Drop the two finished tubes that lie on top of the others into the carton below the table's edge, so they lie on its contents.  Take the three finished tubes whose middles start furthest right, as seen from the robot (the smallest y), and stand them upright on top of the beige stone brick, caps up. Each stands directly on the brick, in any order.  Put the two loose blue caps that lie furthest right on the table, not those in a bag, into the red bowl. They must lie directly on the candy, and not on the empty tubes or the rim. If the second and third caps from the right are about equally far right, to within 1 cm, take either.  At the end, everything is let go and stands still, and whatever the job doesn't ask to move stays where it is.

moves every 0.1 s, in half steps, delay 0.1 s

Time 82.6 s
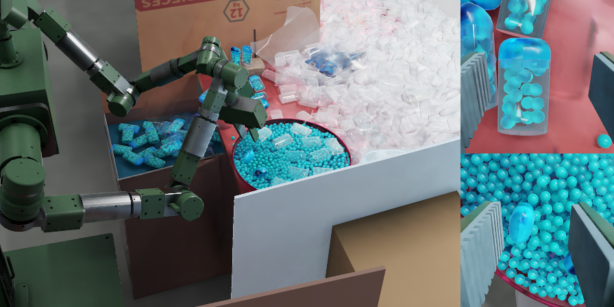C542 R516834633531593518584482449033e470823565 L512851695531591527562502421050e427836691

L498514499480502523488
L500512497479502524495
L499512494479502524500e530458533
L499514494479502524500e530456540
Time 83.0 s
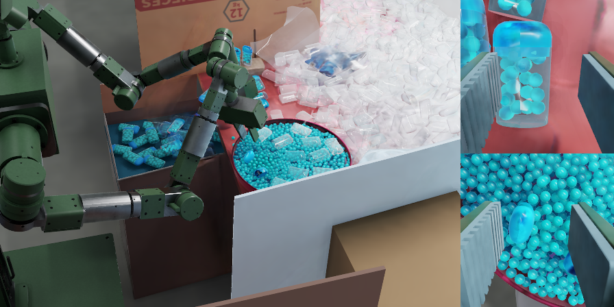C542 R516834633531593518584482449033e470823565 L512854693517598514561501420039e431830692

L500512500480502523500
L500514500485500516500
L501516498490500510500
L501520498496500505500e502498524
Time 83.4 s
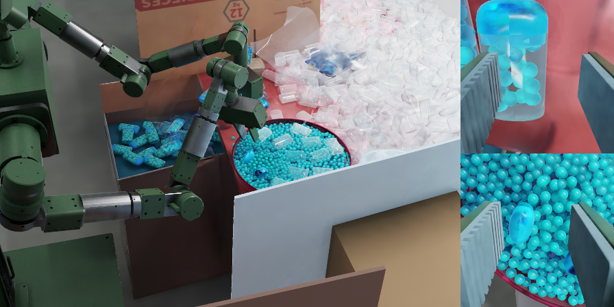C542 R516834633531593518584482449033e470823565 L512858693502600501560500420039e436823697

L500522500e497508528
L503514492
L508502483
L506498485
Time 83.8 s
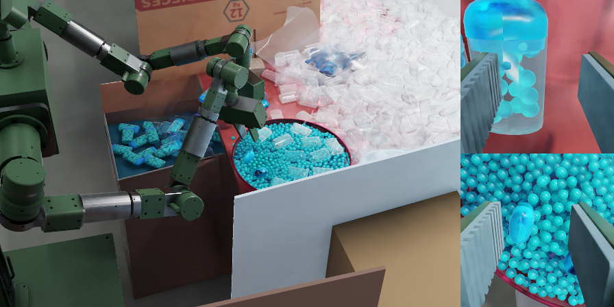C542 R516834633531593518584482449033e470823565 L513860692501600501560500420039e437822700

L505500484
L506500482e506488512
L507498480e508488516
L505500494
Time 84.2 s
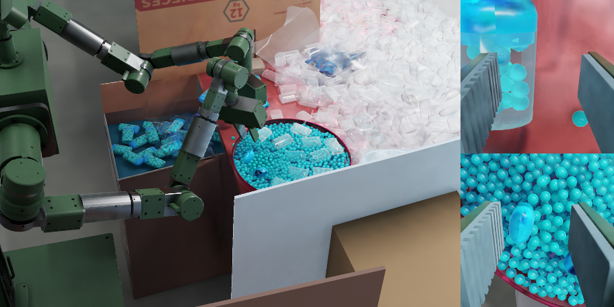C542 R516834633531593518584482449033e470823565 L514860688501600500560499420039e437820700

L500490500
L499480502
L497480510500500500509
L494482518500500500509e503494530
